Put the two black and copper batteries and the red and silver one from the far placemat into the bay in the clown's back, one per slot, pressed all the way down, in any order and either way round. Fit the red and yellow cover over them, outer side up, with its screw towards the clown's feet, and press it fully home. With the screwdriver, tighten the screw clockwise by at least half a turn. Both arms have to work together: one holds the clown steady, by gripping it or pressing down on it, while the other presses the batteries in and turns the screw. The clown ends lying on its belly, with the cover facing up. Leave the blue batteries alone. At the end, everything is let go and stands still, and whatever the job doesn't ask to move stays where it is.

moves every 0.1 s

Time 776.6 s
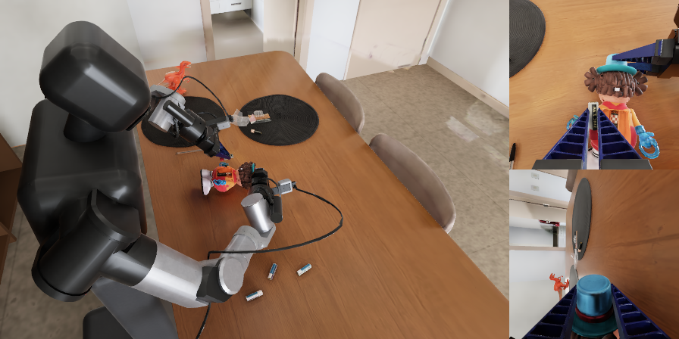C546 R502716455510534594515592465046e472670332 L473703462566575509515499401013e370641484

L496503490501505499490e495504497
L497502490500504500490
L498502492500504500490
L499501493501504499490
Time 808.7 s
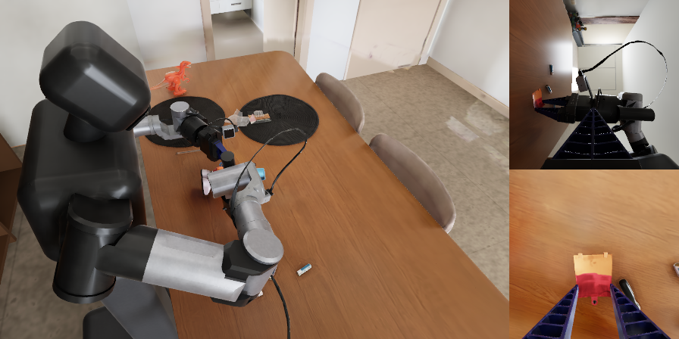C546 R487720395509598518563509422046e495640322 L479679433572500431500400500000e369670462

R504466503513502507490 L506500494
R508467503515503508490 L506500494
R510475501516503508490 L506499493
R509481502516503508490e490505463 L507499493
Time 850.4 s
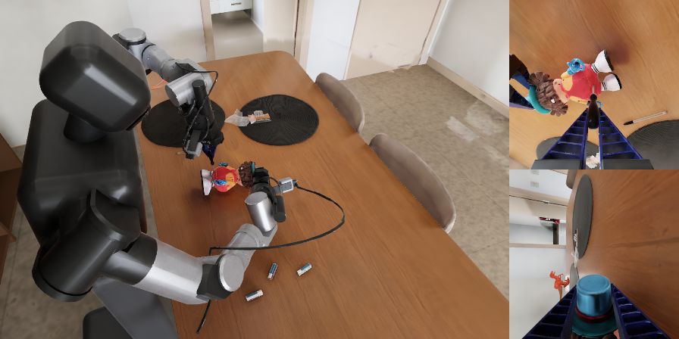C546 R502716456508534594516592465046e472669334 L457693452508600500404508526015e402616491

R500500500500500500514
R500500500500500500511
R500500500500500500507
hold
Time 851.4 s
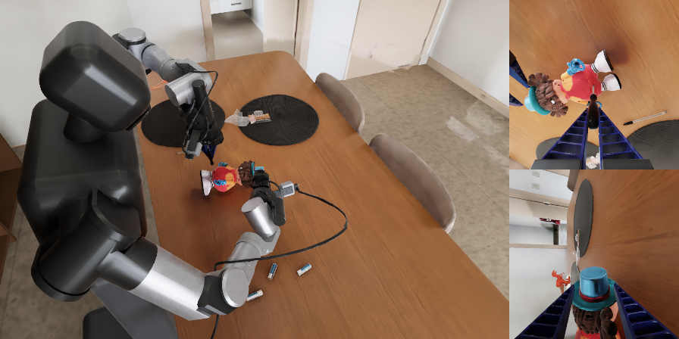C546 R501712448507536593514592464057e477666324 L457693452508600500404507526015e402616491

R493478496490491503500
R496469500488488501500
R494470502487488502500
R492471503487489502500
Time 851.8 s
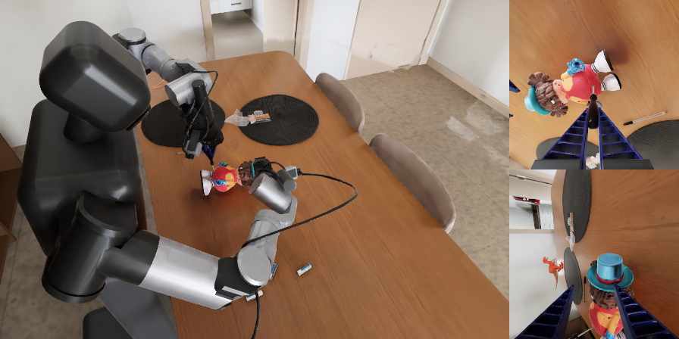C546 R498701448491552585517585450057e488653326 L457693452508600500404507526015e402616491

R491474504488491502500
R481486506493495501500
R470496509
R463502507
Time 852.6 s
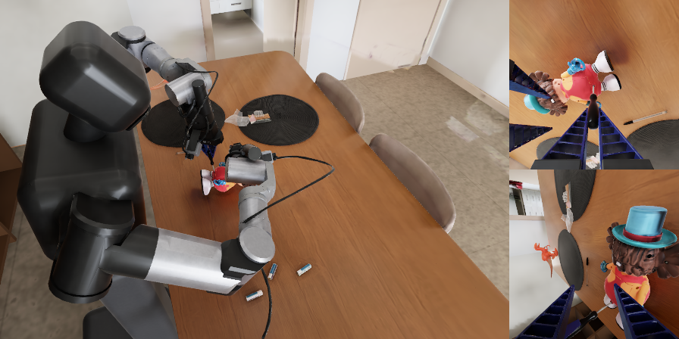C546 R476696454486558580519581444057e490649332 L457693452508600500404507526015e402615491

R465510512
R468511511
R480507507
R492508503
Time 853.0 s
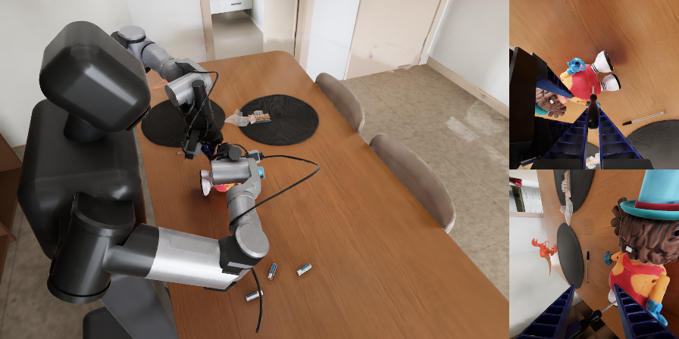C546 R467700457486558580519581444056e487652336 L456693452507600500404507526015e402615491

R496511501 L502499499
R497512500 L503499499
R498511499 L502499499
R501509499
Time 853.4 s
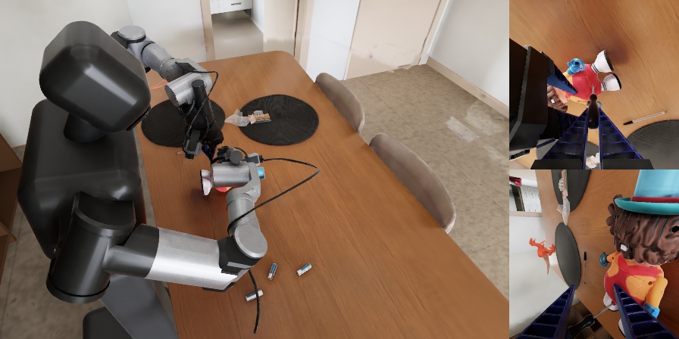C546 R467703457486558580519581445056e486653336 L457693452508600500404507526015e402614491

R503510498
R502509497
R500508497
R500508496 L499498500
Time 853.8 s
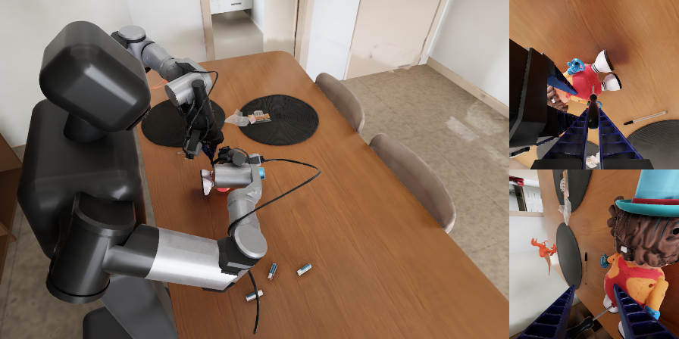C546 R468703458485557581519582446055e486653336 L457693452508600500404508526015e402614491

R500508496 L499497500
R500508496 L499494500
R500508496 L499493501
R500508496 L500492502
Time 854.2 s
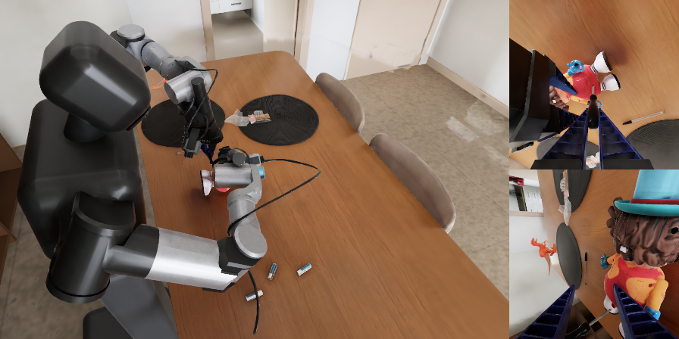C546 R468703458485557581519582446055e486653336 L456690451507600499404507526015e402613491

R500508496 L500492502e499490500
R500507497 L501491502e499490500
R500507497 L501494502
R500507497 L500497502
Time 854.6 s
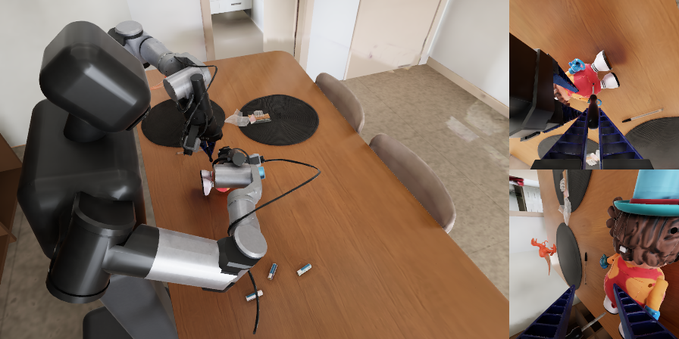C546 R468703458485557581519582446055e486654336 L456688451507600499404507526015e402611491

R500507496 L500498502
R500507496 L501499502
R500507497 L501499502
R500507497 L501499502
R500507496
R500507496
R500507496
R500507496
R500507496
R500507496
R500507496
R500507496
R500498494 L501497508497493497490
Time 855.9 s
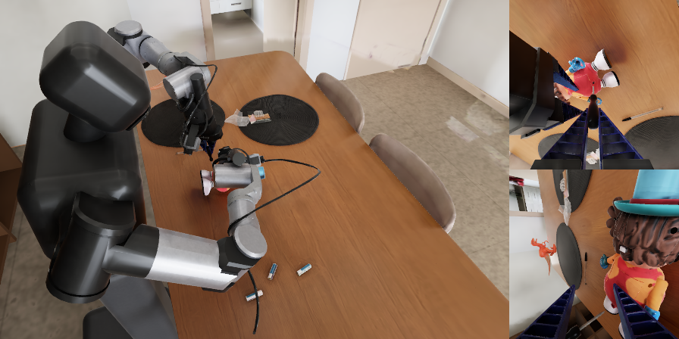C546 R468703457485557581519582446055e487653335 L457688452509600499403509525015e400610491

R500489492 L503495516493486495490
R502483488 L501496520491483495490
R503478486 L501497520491483495490
R504478483 L501500520491483495490
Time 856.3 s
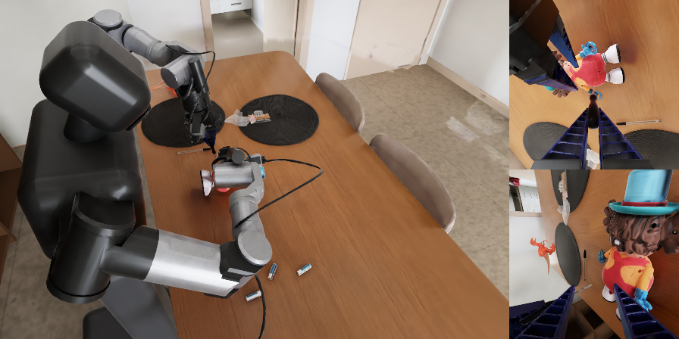C546 R469698451486559579519580444056e489651330 L458685460519598490402519500015e387602491

R502479481 L501503519491484495490
R502480480 L500506520491483496490
R502480480 L500507520491483496490
R502480481 L500508519491483495490
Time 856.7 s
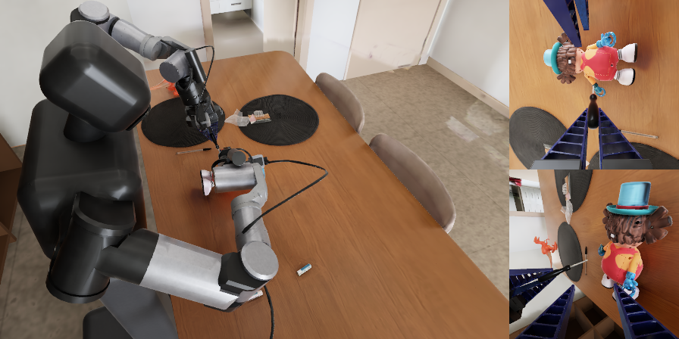C546 R471691443486559579519580444056e492647322 L459687468530594483407525475015e379595488

R502480481 L499508519492483496490
R501487489e500499488 L499509519491483496490
R500493497e498503496 L500508518491483495490
R498497501 L498509519492483496490
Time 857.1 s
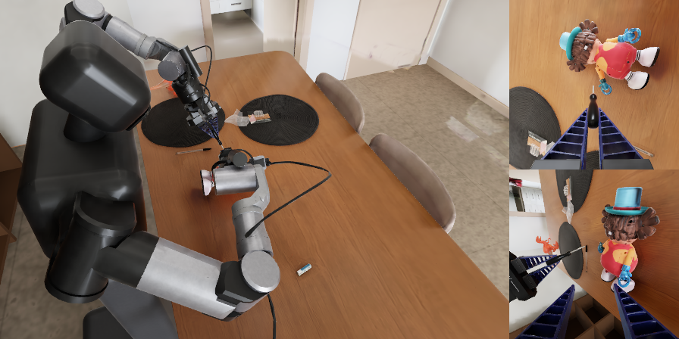C546 R472688438486559579519580444056e492646317 L460689475542589481418528450015e375591486

R498496502 L499509517491484496490
R498497502 L499511516491483495490
R499497502 L499512514491483495490
R500497501 L498514511491484495490
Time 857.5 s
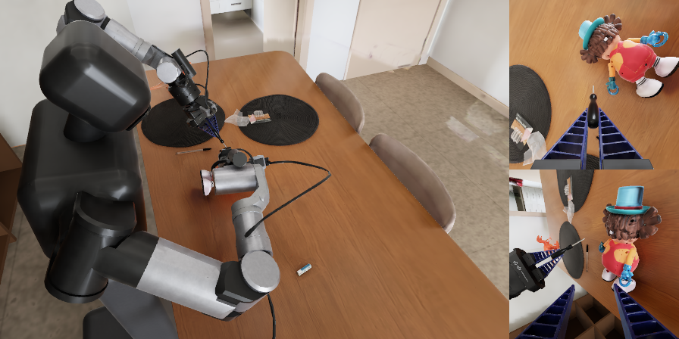C546 R471688439486559580519581444056e492647318 L460693481553583482435526429015e373592485

R500498501 L499515510491484494490
L498518506490485494490
L497520504490485494490
L497521501491483496490
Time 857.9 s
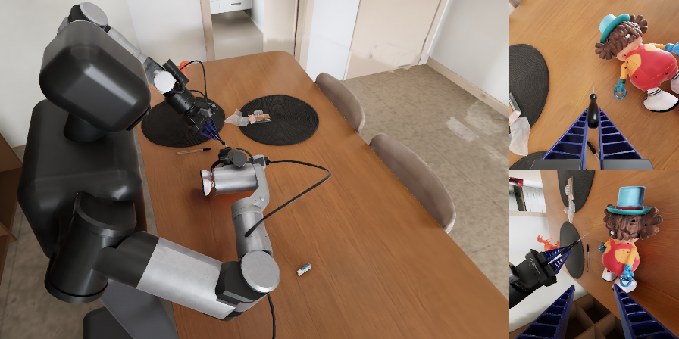C546 R471687439486559580519581444056e492647318 L460700485564576488457522412015e372595486

L498513498495491498490
L498506496
L500501498
L500501497
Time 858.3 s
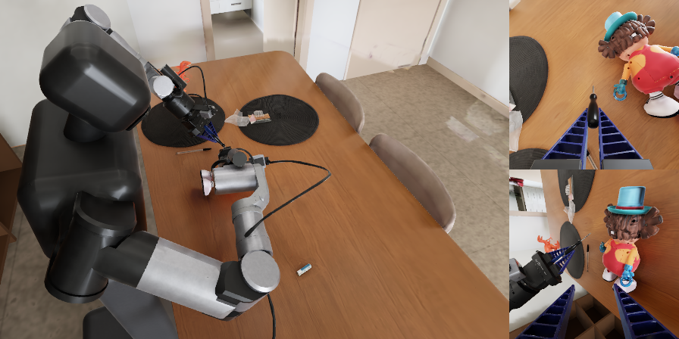C546 R471687439485558580519581444056e492646318 L460702484565575489462520410015e373596487

L500501497
L499501498
hold
hold
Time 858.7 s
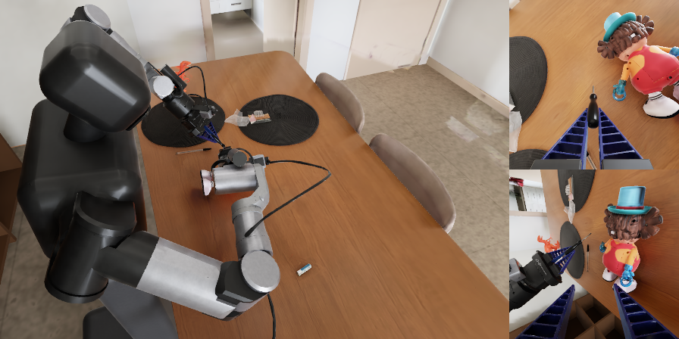C546 R471687439485558580519581444056e492646318 L460702484565575489461520410015e373597487

hold
L504508505496494498490
L508516511493488495490
L509520515492487494490
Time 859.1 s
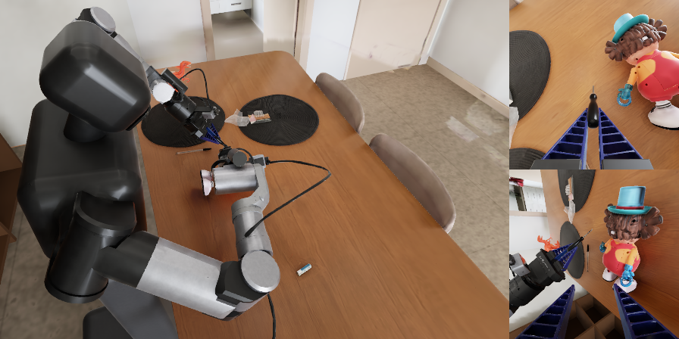C546 R471687439485558580519581444056e492646318 L462705486568573492471517406015e376599488

L509522516490486493490
L510525516489484493490e519524508
L508525515491486495490
L509521515492486495490
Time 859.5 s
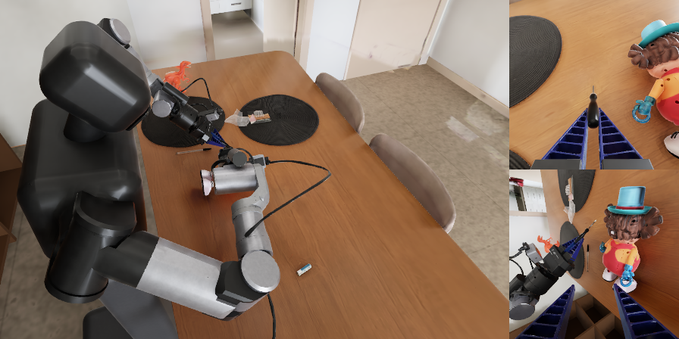C546 R471687439485558580519581444056e492646318 L467714492577564499495504400015e383608491

L510520515492486494490
L504519509495491497490
L499518505e499517501
L495515504e494514500
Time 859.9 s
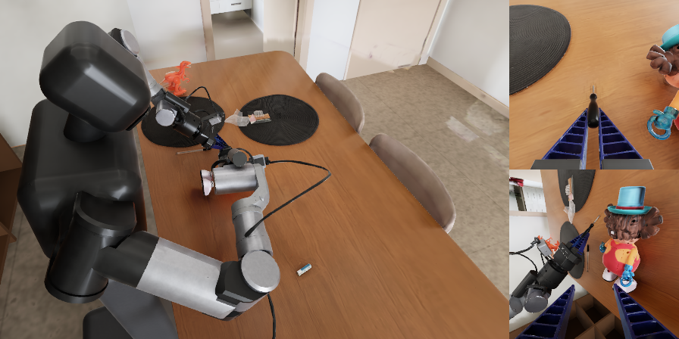C546 R471687439485558580519581444056e492646318 L468721494579561501502500400015e386615492

L492513504
L491513503
L492514502
L492513502
